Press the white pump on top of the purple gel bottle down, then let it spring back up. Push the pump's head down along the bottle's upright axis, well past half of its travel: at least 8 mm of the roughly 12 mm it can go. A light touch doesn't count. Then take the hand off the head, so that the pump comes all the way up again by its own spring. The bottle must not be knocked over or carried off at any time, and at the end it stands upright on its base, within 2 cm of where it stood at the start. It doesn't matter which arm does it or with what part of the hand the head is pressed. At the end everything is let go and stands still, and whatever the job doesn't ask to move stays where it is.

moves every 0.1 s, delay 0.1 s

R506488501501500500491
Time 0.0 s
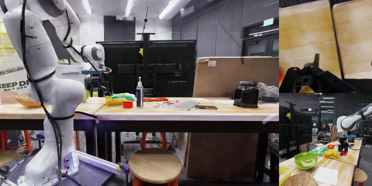C507 R429539490499599486403502522089e406434387

R512476502501500500491
R523457503502500500478
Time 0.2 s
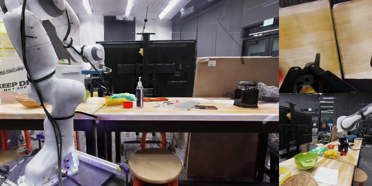C507 R429538490499599486403502523083e406434387

R532442502502500500485
R541433501502499499473
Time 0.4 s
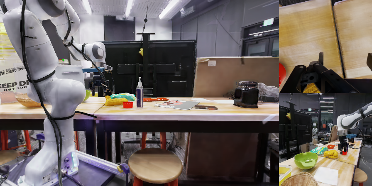C507 R431534492498599488403501523071e406434387

R546431500502499499483
R549434501502499499470
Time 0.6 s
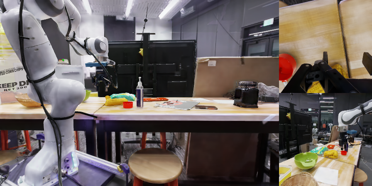C507 R437524492498599490403501523060e406434385

R551438501502499499479
R555442502501499499474
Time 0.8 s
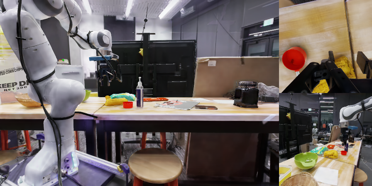C507 R444515493499600493403501524041e407434385

R557446503501499499483
R561451506500499500470
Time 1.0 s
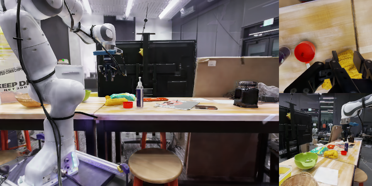C507 R451507493499600495403500524030e407434385

R564456508500498500479
R562464508499498500484
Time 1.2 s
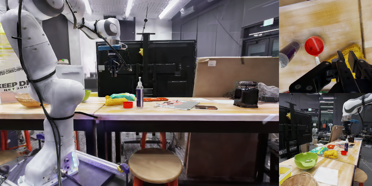C507 R459500494500600498403500524011e409434387

R558471508498499500494
R553477507498499500500
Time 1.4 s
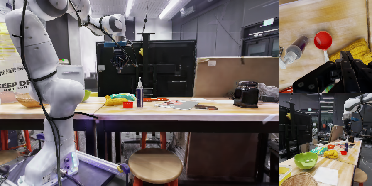C507 R468495495500600499403500524002e411433391

R551482507
R548485506498498500500
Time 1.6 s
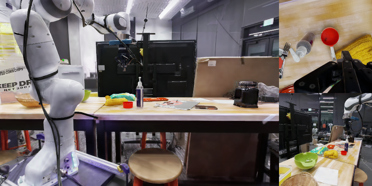C507 R475492497499600500403500524000e413433394

R543488504498498500500
R537490503499499500500
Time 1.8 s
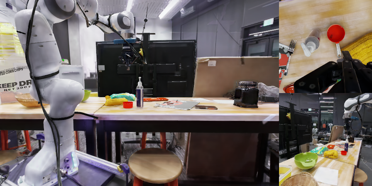C507 R482490498500600500403500524000e416433398

R527491502
R522493501
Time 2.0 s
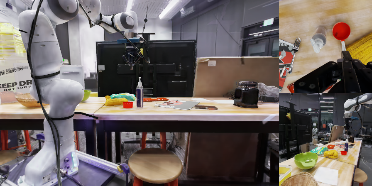C507 R487490498500600500403500524000e417433401

R518494501
R517495500
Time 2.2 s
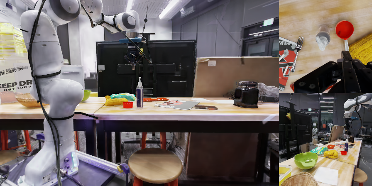C507 R490489499501600501403500524000e418433402

R516495500
R515495499
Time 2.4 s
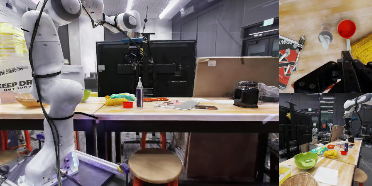C507 R492489499501600501403501524000e419433404

R514496499
R513496499
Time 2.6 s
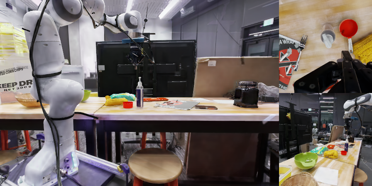C507 R493489499501600500403501524000e420433405

R511496499499498501500
R508495499
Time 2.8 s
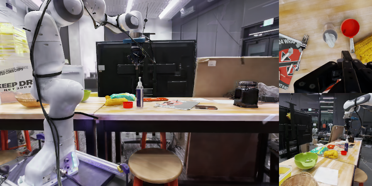C507 R495490499501600500403501524000e420433405

R505495499
R504495499
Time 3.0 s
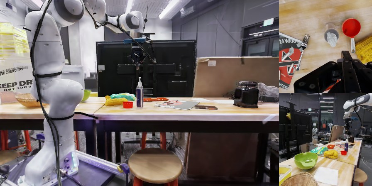C507 R496490500501600500403501523000e421433406

R503495498
R503496498
